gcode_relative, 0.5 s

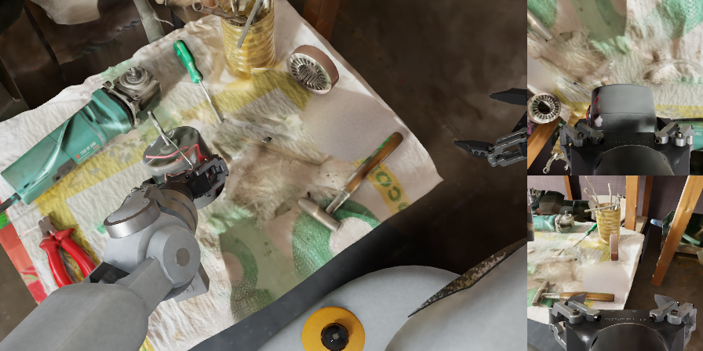R 294 -328 143, 78 22 -58, 26 -96 -2, 102. L 496 48 109, 58 -44 -68, 36 90 -27, 92. Camera 61 227 962, 37 -27 -89, -60 -80 0

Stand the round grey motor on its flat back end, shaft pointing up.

T2 G91 G1 X4.9 Y-8.8 Z-12.8 A1.9 B-16.9 C-10.8 S50.9
